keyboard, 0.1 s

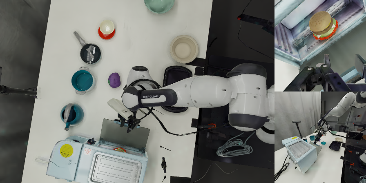R -45 1251 -103, -20 59 -79, -69 48 53, 45. Camera 1378, 1 100 6, 100 -1 0

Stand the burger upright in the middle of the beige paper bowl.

> d1 f11 w4 i1 q2 j3 z6
